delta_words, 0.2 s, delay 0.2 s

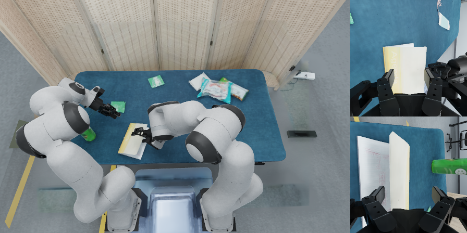R -212 1121 445, -79 61 6, -60 -78 18, 80. L -345 1067 563, 73 65 -24, 62 -76 -18, 51. Camera 1211, 0 89 46, 100 0 0

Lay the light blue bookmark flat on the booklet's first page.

R left 31 up 38 away 4 tipnear 1 tipright 1 L left 5 up 4 away 5 tipaway 1 ccw 1 tipright 1 open 1
